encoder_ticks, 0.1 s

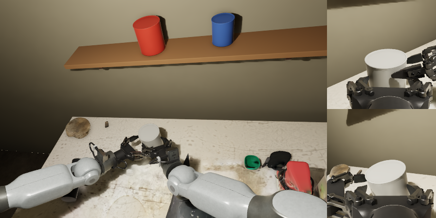R joints 7 60 -75 85 94 13 17, 645 96 124, 70 62 -35, 56 -79 -26, 89. L joints -6 -39 73 -85 -69 -8 -7, 646 129 112, 77 -53 -36, -59 -80 -9, 89. Camera 157 -210 894, 64 27 -72, 18 -96 -20
2127,2726,1192,3011,3122,2195,2239,89,1979,1607,2875,1079,1258,1955,1966,89

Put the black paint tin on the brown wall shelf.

2182,2673,1211,3079,3134,2162,2238,89,1934,1609,2852,1008,1243,2003,1934,89
